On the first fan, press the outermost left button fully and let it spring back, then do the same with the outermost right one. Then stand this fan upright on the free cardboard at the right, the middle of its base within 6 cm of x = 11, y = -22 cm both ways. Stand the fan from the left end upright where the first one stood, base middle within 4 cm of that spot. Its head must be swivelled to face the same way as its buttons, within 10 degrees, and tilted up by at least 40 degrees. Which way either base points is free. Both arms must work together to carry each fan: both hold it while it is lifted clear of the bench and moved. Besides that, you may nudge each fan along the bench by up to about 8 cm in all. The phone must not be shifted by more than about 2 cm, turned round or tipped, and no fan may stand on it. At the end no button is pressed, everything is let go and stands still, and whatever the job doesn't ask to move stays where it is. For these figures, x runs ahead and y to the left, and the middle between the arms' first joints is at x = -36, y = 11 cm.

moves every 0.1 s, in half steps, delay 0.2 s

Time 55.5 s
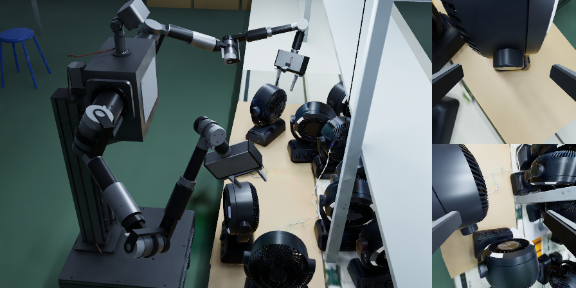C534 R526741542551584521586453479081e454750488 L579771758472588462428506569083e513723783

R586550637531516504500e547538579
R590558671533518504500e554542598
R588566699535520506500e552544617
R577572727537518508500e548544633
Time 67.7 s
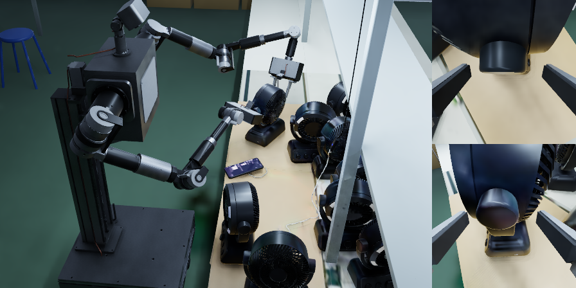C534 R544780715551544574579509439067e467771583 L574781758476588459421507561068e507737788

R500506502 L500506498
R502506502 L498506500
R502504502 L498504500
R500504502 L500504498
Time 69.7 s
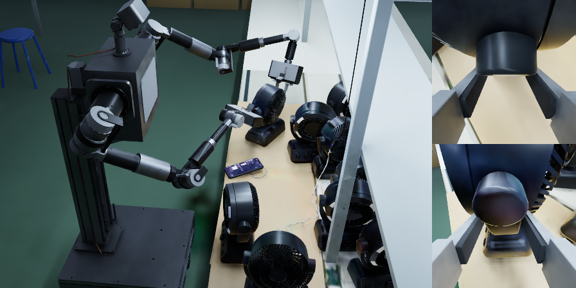C534 R544784717551545574579509440036e466771584 L574784758476588459421506560036e506739788

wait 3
R500494500 L500494500
R500488502 L500488500
R500482500 L500480500
R500476500 L500476500
R502472500 L500474500
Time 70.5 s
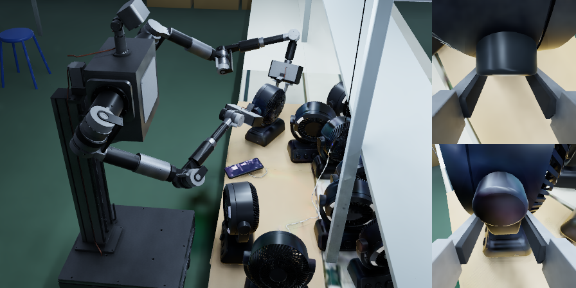C534 R544783717551545573579509440036e466771585 L574784758476588459421506560036e506738788

R502470500 L500472500
R502474500 L500476500
R502476500 L500476500
R500472500 L500474500
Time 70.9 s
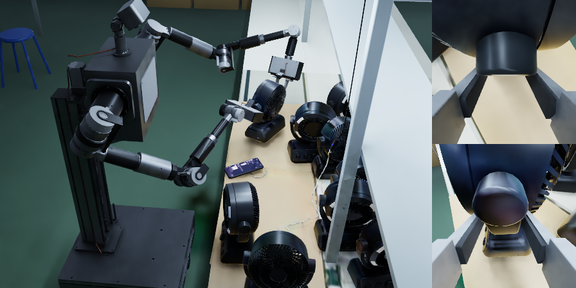C534 R544778717551546573580508440036e468769585 L574778758476588459421506560036e507736788

R500476500 L502478500
R502476500 L502476500
R502472502 L500472498
R502476502 L500478500
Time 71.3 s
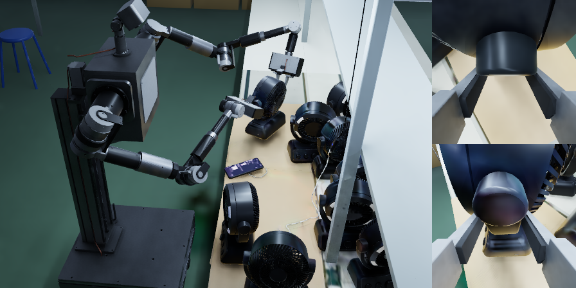C534 R544773717551545573579508440036e469768586 L574773758476588459421506560036e508734788

R500488500 L500490500
R500496500
hold
hold
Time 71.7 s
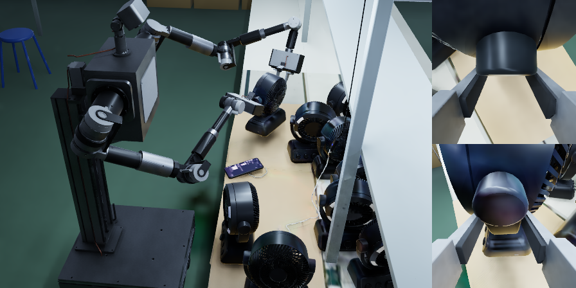C534 R544770717551546573580508440036e470766586 L574770758476588459420506560036e508733788

R501498488500498502490 L497498488
R499498476498498502490 L493500479500496500490
R499500472496498502490 L493500475
R499500472496498502490 L491500477
R499498472496498502490 L493500477500498500490
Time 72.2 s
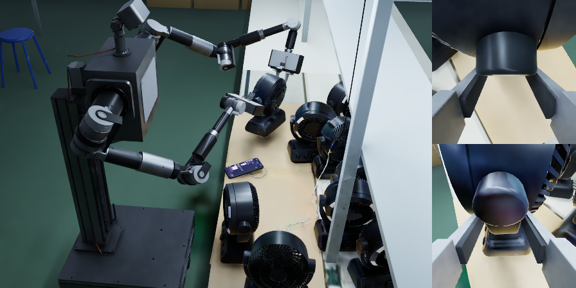C534 R544769714549547574580508441036e471767584 L573770755476588459420506559036e508735788

R497498472498498502490 L493500475
R499500472498498502490 L493502475498496500490
R501502472496498504490 L493502477
R499500472496498504490 L491500477
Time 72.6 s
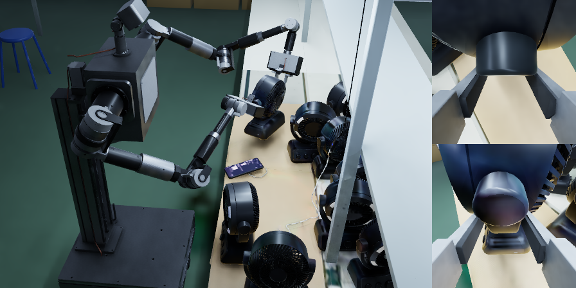C534 R543769708547549573582507443036e472767579 L571770750477588459418506558036e507738786

R499500472498498502490 L493500475500498500490
R499500472498498502490 L493500475
R499500474498498504490 L491500475500498500490
R499500474498498504490 L493500475500496500490
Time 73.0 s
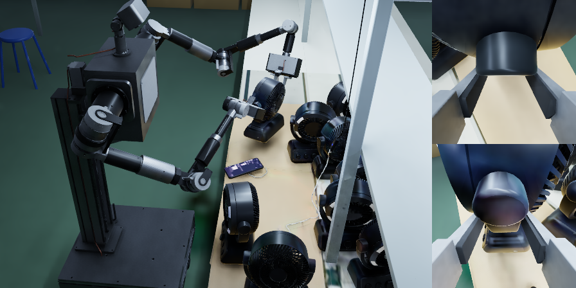C534 R542769702544552573583507445036e473767574 L570770745478588458417506556036e507741785

R499500472496498504490e497508488 L493500475
R499500470e495508491 L493500475498498500490
R497498474498500504490 L493500477
R499500474496498504490 L491500475500498500490
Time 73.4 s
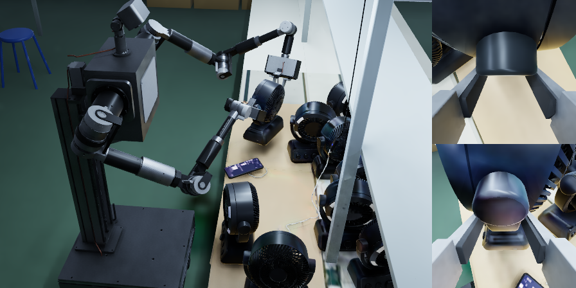C534 R541769697541555573585507447036e474768571 L568770740478588457416505554036e506744782

R499500472 L493500475
R501500470498500504490e495508489 L493500475498496500490
R499500472496498504490e495506495 L493500475
R497500474498498504490 L493500475
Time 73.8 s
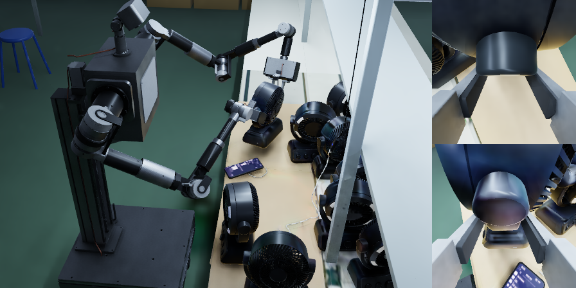C534 R540769691538557573586507449036e474768567 L566770734479588457415506552036e506746780

R499500472498500504490 L491500475500498500490
R499500472496500504490 L491500475
R499500474496498504490 L493500475500498500490
R499500472e493506495 L493500475
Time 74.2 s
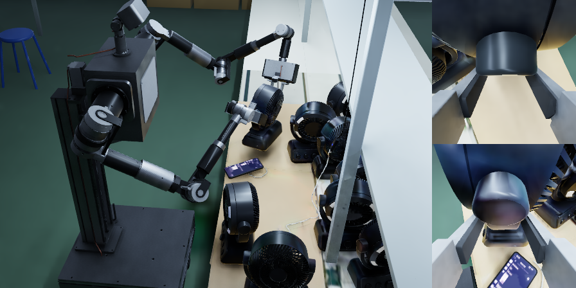C534 R540769685536560572587507451036e474769565 L565770729480587456414505550036e505749778

R499500472498500504490e492510497 L493500475500498500490
R497502474499498506490 L493500473498496500490
R499500474498498504490 L493500475
R499500472496500504490 L493500475
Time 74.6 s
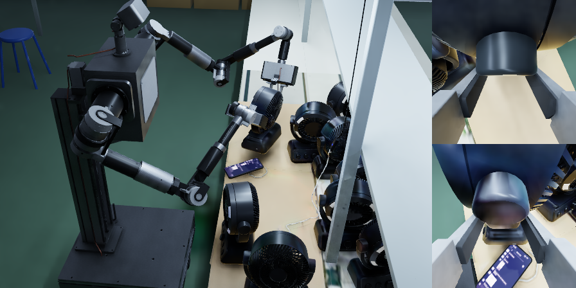C534 R539769679533562571588507453036e473769562 L563770724480587456413505548036e505751775

R499500472 L493498475500498500490
R499500472498500504490e492508499 L491500473
R497502472496498504490e492508503 L493500475500496498490
R497500476498500504490 L493500475
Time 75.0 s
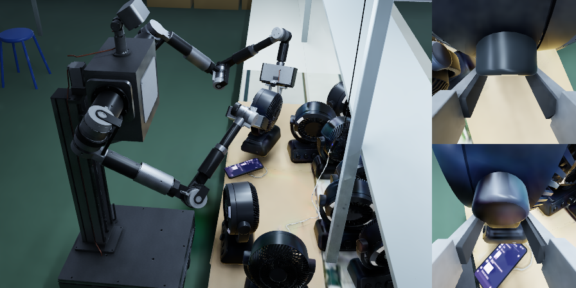C534 R538769673530564570589507455036e474769559 L562770719481587455412505547036e504753773

R499500474496500504490 L491500473498498500490
R499500472497500506490 L491500473
R499500472e494506497 L493500475500498500490
R499500472498500504490e492508499 L493498475
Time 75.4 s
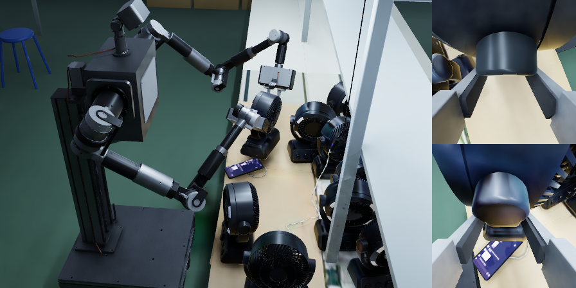C534 R537769667527567569590507458036e473770558 L560770714483587454411505544036e504755770

R497502474496500504490 L493500473498498500490
R497500472496500504490 L493500473
R497500474 L491498475500498500490
R499502472498500504490 L493498473500496500490
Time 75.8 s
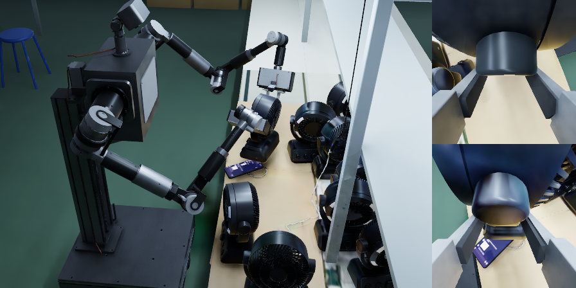C534 R537769661524570568591507460036e473770556 L558770707483587453410505542036e503757767

R499502472496500504490e498502500 L493500473
R499500472496500504490e496504504 L491500473
R497500476498500504490 L491498475500498500490
R499500474496500504490 L493498473498496500490
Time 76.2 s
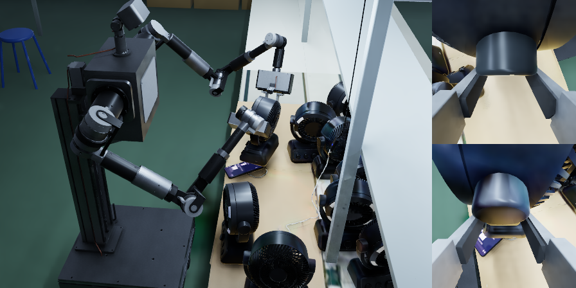C534 R536769656522571566592507462036e473770554 L557770703484587453409505541036e503758764

R499500472496500504490 L493500473
R499500472496500504490 L491500473500498500490
R499502472 L493498473
R499500474498500504490e496504500 L493498473498498498490
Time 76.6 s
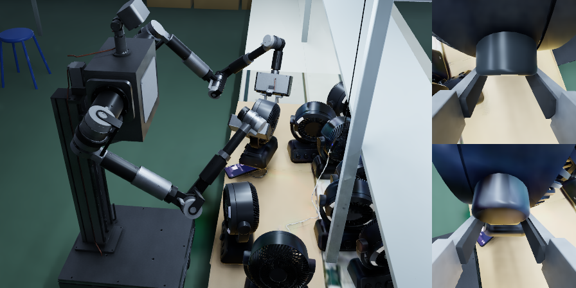C534 R535769650520574565593507464036e473770552 L555770697485587453408505539036e503760761

R497500472496498504490e496504504 L491498473
R497500474496500504490 L491500473500498500490
R499502474 L493500473
R499502472496500504490 L493498473498498500490
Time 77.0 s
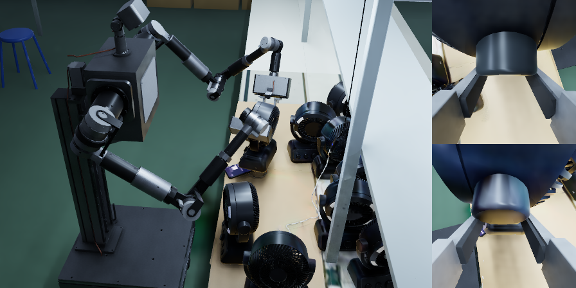C534 R535769644517576563594507466036e473770551 L553770692486587452407505536036e502761758

R499500472496500504490 L493498473
R499500472496500502490 L491498473500498500490
R497502472e498502500 L491498473500496498490
R499500472496500504490e496502504 L491498473
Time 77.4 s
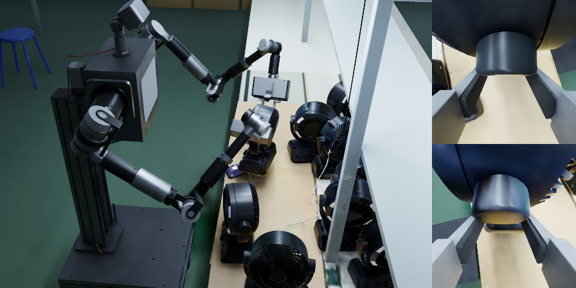C534 R534769638515577561594507468036e473769548 L552770687487587452406505535036e502762755

R497500474497500506490 L491500473498498500490
R497500474496502504490 L493500473
R499502474496502504490 L493498473500498500490
R499502474496500504490 L493498473
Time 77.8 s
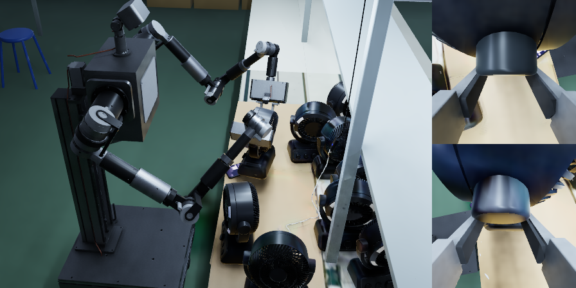C534 R534769632512580559595507470036e473769547 L550770681488586451405505532036e501763752

R499500472 L491498473498498500490
R499500472496500502490e498502498 L491498471
R497502472e498502502 L491498473498498500490
R497500476496500504490 L491498473500496500490
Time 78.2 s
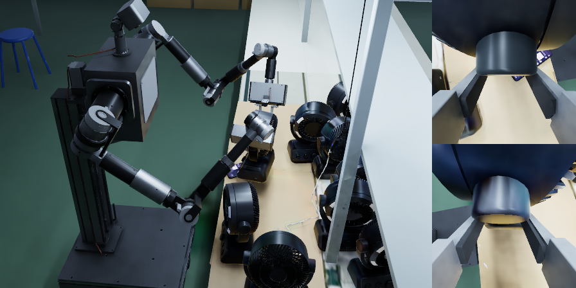C534 R533769626510581557596507473036e474768544 L548770675489586451405505531036e501764748

R499500472496500504490 L491498471
R499500472496502502490 L493498471498498500490
R497502472496502502490 L493498473
R499500474496500504490 L491498473500498498490
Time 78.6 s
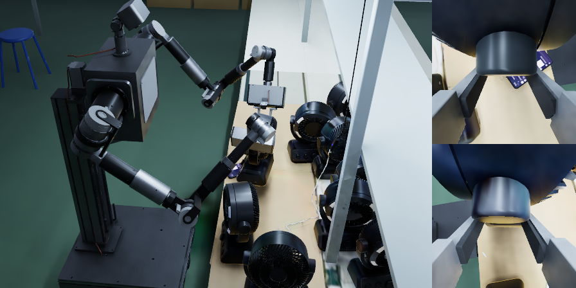C534 R532769620508583555596508475036e474768543 L547770670490586451404505528036e500765745

R499500472e500500502 L491498471500496498490
R499500472496502502490e498502502 L491498471
R497500476496502504490 L491500473498498500490
R497500474496500504490 L491500473
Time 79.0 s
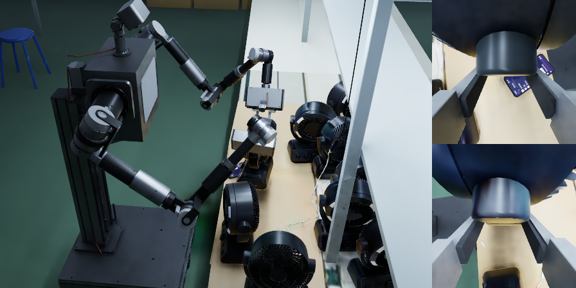C534 R532769614506585553597507477036e474767541 L545770664492586450404506526036e499765741

R499502472496500502490 L491498473498498500490
R499500472496502502490 L493496471
R497500472496502502490 L491498473500498500490e506494501
R499502472496500502490e500500500 L491500473e507494505
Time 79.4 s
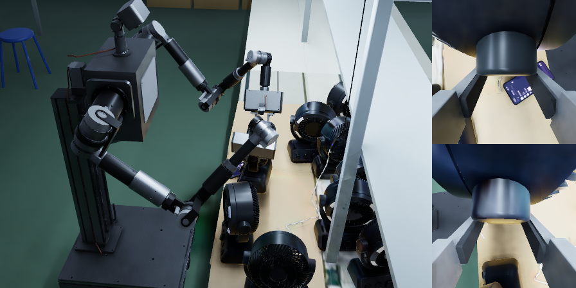C534 R531769609504586551597508479036e474766539 L543770659492586449403505524036e498766738

R499504472496500504490e500500504 L491500473500496500490
R499502474496500502490 L491500471
R497502474496502502490 L491500473
R497512478496502504490 L493508477498498500490e501500506
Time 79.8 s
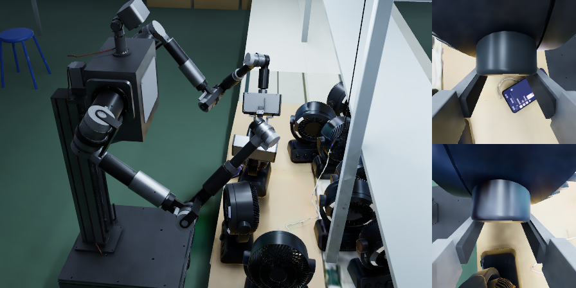C534 R531769603502588548598508481036e474766537 L542770653493586449403505522036e499765737

R500518480 L493516479e499504512
R500520480496502502490 L494520483
R498520482 L494516483500498498490
R499520490e489514507 L495516491
